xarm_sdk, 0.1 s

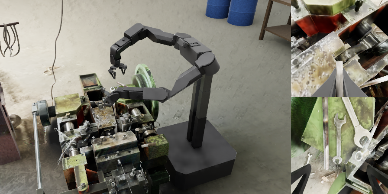R 504 -285 124, -8 15 -99, 86 52 0, 99. L 666 -65 28, 56 -39 -73, -56 -83 1, 10. Camera 871 1506 1155, -26 -78 -56, -95 32 0
right.set_servo_cartesian([504.0, -285.4, 123.5, 179.8, -9.8, 121.0])
right.set_gripper_position(845)
left.set_servo_cartesian([666.4, -64.8, 27.9, 179.1, -43.0, -33.1])
left.set_gripper_position(88)

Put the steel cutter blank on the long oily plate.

right.set_servo_cartesian([504.0, -285.6, 123.5, 179.9, -9.8, 121.0])
right.set_gripper_position(849)
left.set_servo_cartesian([661.0, -56.0, 6.1, 179.5, -41.4, -32.6])
left.set_gripper_position(0)
